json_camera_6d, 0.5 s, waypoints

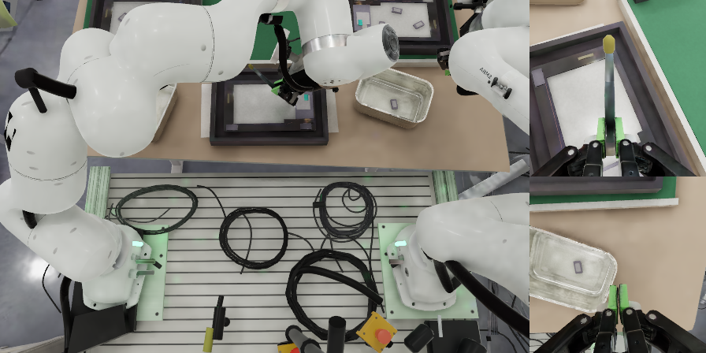R 435 -250 935, 0 13 99, 100 -1 0, 0. L 35 -222 1009, -57 6 82, 33 -90 30, 8. Camera 973, 0 -31 -95
{"right": {"position": [0.435, -0.250, 0.935], "rotation": [-0.006, -0.991, 0.134, 1.000, -0.006, -0.003], "gripper": 0.000}, "left": {"position": [0.035, -0.222, 1.009], "rotation": [-0.751, -0.437, -0.495, 0.327, -0.897, 0.296], "gripper": 0.008}}

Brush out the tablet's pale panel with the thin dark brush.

{"right": {"position": [0.435, -0.250, 0.935], "rotation": [-0.005, -0.991, 0.133, 1.000, -0.006, -0.004], "gripper": 0.000}, "left": {"position": [0.039, -0.221, 1.011], "rotation": [-0.752, -0.438, -0.493, 0.329, -0.897, 0.295], "gripper": 0.000}}
